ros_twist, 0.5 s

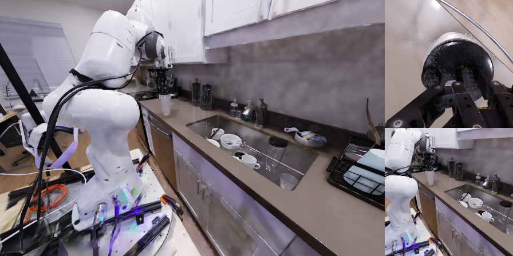R 455 576 236, -4 1 -100, -65 76 3, 25. Camera 29 -416 412, 53 72 -45, 80 -60 -1

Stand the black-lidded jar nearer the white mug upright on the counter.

twist: {linear: {x: 0.000, y: 0.005, z: -0.025}, angular: {x: 0.00, y: 0.00, z: 0.01}}
gripper: {position: 0.000}
